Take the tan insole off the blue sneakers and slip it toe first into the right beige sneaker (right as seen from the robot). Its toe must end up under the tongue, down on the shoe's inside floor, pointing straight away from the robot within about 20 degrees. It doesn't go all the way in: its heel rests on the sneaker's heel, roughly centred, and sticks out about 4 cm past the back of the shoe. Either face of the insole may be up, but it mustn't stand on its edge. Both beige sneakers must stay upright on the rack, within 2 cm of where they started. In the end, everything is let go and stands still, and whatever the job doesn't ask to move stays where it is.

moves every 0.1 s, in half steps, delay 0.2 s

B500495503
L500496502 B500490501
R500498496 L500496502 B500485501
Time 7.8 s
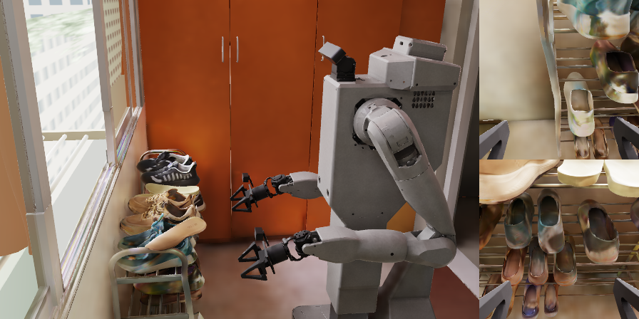C520 R492708698408538491490500600089e650695708 L501706576407536491492503600089e659696596 E500547

B500481500
B500480500
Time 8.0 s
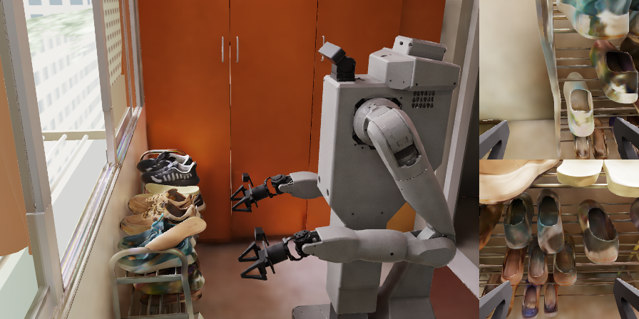C520 R492708699408538491490500600089e650695708 L501706577407536491492503600089e659696597 E500547

B500479500
B500480500
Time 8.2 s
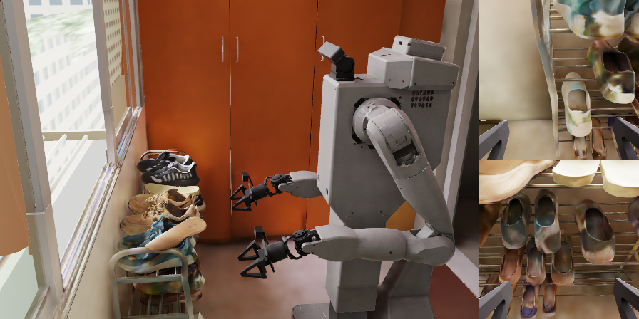C520 R491708701408538491490500600089e650695710 L501706579407536491492503600089e659696599 E500547

B500480500
B500480500
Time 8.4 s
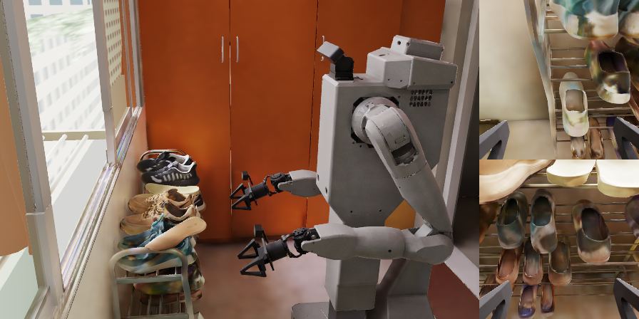C520 R491708703408538491490500600089e650695713 L501706582407536491492503600089e659696601 E500547

B500480500
B500479500
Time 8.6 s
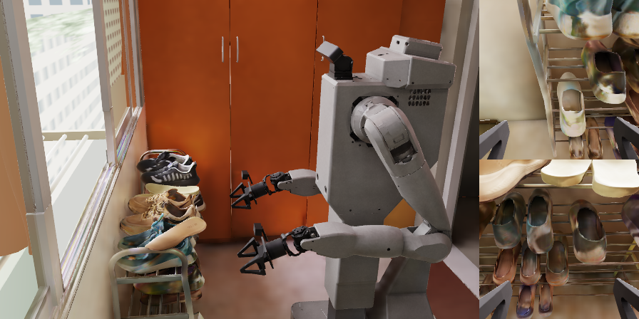C520 R491708706408538491490500600089e650695715 L501706584407536491492503600089e659696604 E500547

B500479500
B500479500
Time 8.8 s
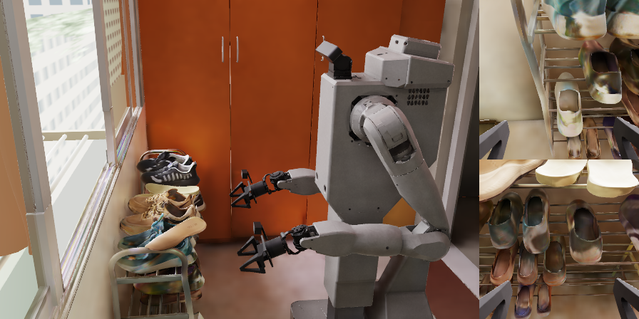C520 R491708708408538491490500600089e649695718 L500706586407536491492503600089e658696606 E500547

B500479501
B500480500
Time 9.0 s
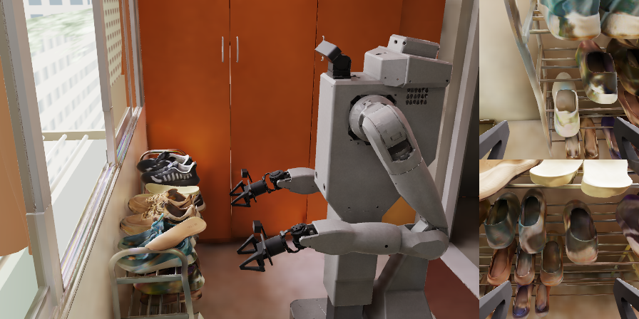C520 R490708710408538491490500600089e649695720 L500706589407536491492503600089e658696609 E500547

B500480500
B500480500
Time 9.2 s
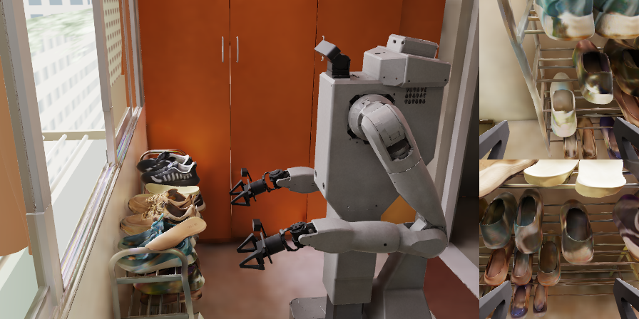C520 R490708713408538491490500600089e649695723 L500706591407536491492503600089e658696611 E500547

B500480500
B500480500
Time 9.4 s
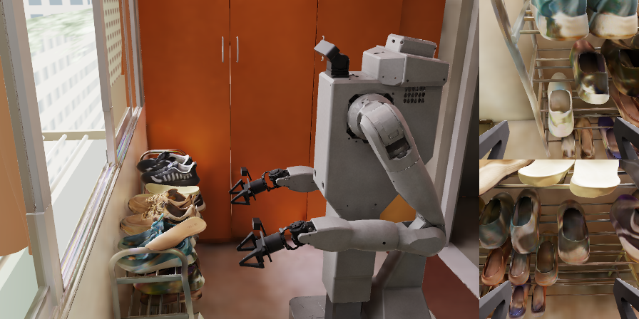C520 R490708715408538491490500600089e649695725 L500706594407536491492503600089e658696614 E500547

B500480500
B500480500
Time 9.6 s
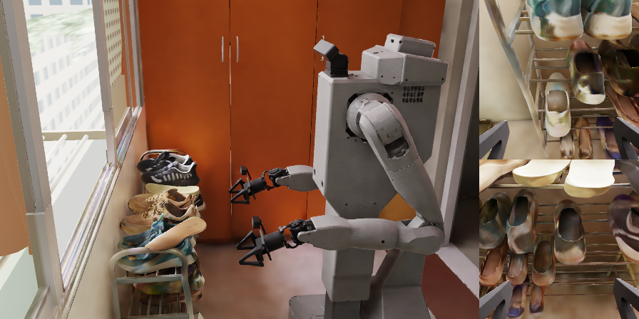C520 R490708718408538491490500600089e648695727 L500706596407536491492503600089e657696616 E500547

B500479500
B500479500
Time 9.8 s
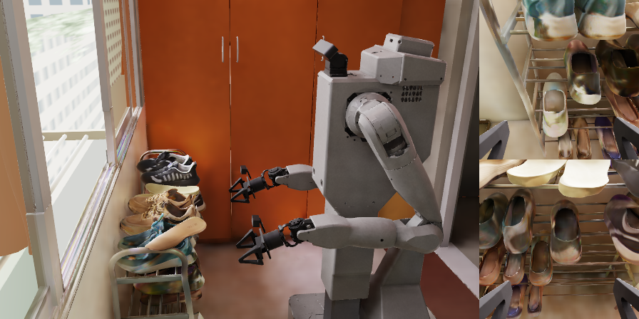C520 R489708720408538491490500600089e648695730 L499706599407536491492503600089e657696618 E500547

B500479500
B500484500
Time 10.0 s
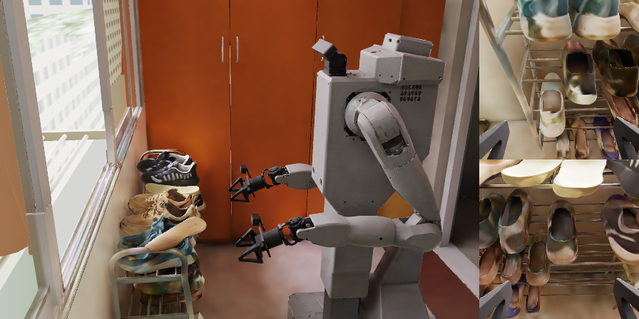C520 R489708722408538491490500600089e648695732 L499706601407536491492503600089e657696621 E500547

B500490500
B500495500
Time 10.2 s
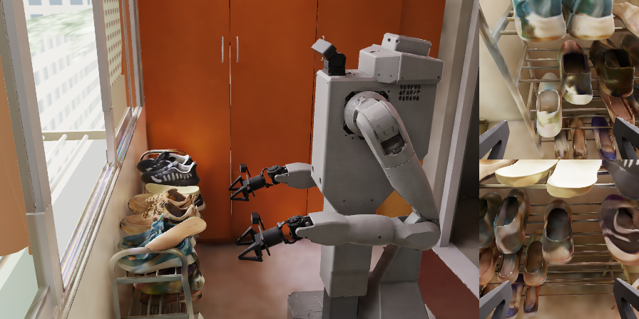C520 R489708725408538491490500600089e648695735 L499706603407536491492503600089e657696623 E500547

hold
hold
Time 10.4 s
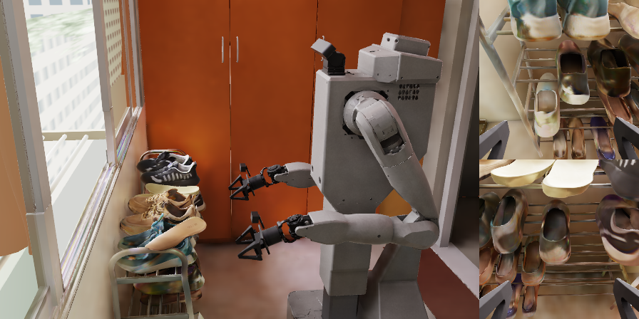C520 R489708726408538491490500600089e648695736 L499706605407536491492503600089e657696624 E500547

hold
L495482506486500501492
L489464509474500502492
L487450515468502503486
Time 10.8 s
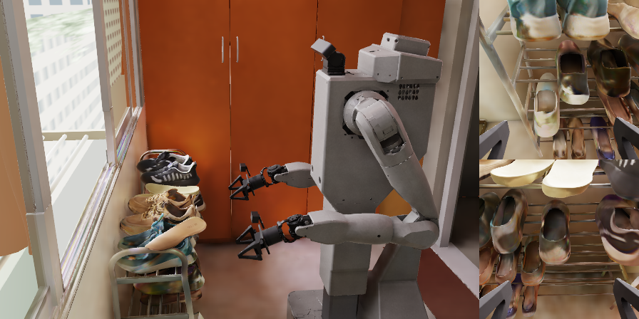C520 R489708726408538491490500600089e648695736 L499706605407536490491504600088e657696624 E500547

L485448511466502503491
L485450509466500503486
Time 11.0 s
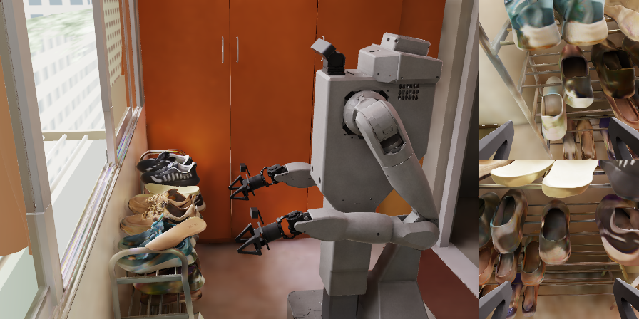C520 R489708726408538491490500600089e648695736 L498702606407534487491514599079e656696623 E500547

L485452511466500503492
L485450511466500503487
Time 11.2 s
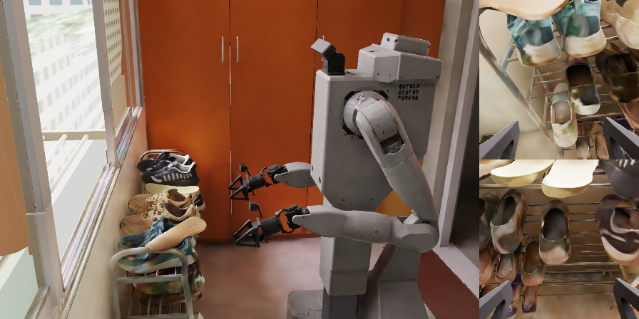C520 R489708726408538491490500600089e648695736 L497697607407532483491526596070e655697619 E500547

L485450511466502503492
L485448511466502503486
